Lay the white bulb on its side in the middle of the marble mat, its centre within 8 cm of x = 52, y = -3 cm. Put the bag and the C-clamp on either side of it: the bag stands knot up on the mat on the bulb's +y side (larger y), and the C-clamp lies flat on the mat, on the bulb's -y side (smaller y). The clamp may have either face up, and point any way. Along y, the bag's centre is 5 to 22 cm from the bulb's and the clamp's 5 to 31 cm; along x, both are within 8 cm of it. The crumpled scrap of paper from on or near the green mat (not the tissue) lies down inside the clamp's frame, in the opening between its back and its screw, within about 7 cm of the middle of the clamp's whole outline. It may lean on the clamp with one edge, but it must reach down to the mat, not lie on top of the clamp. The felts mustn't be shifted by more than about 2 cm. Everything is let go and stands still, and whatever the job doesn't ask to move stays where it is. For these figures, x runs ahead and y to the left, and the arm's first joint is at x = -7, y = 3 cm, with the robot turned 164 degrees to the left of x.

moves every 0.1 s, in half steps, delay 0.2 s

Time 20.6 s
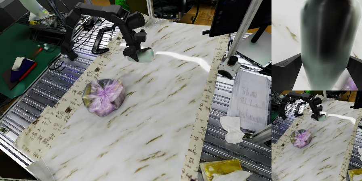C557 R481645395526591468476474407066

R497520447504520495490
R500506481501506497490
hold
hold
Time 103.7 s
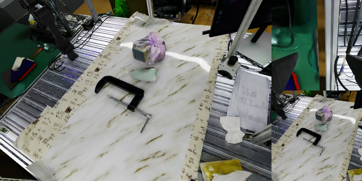C557 R322640475494600497586504448086

R495498503500496500500
R482492516504490502500
R460484535507478503500
R439476550509466504500
R420474565513458506500
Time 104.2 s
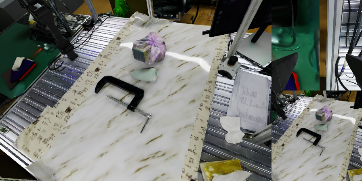C557 R319639477494600498588505452086

R402476577516450506500
R385484585518444505500
R373492588519440504500
R362502588522436505500
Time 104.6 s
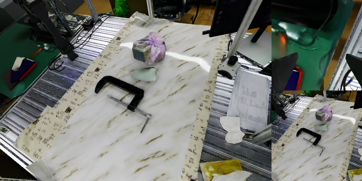C557 R302635490489599504598511482086

R357512584524434504500
R354526576525434503500
R358538567524436501500
R364546558524440501500
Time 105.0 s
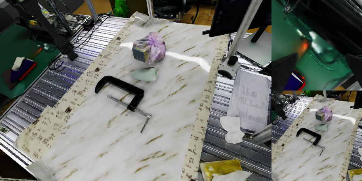C557 R275637507483598511595514527086

R376550550524444501500
R389552537523450499500
R406550527521456499500
R425542519516464499500
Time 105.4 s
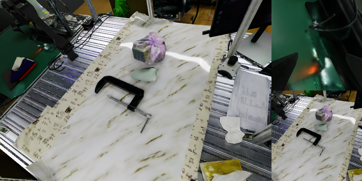C557 R249647519475595518575507565086

R446534513512474500500
R469520508507486500500
R488506503504494500500
R497498502
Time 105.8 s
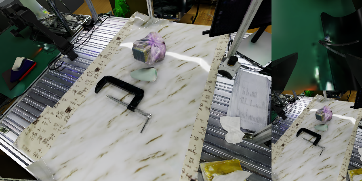C557 R235656522471594520558500581086

hold
hold
hold
R497500499503492498460
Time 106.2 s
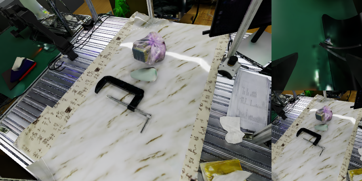C557 R234657522471593521557499582086

R498504501508484495460
R497506502512474490469
R496510500513468487491
R497506502515466486509
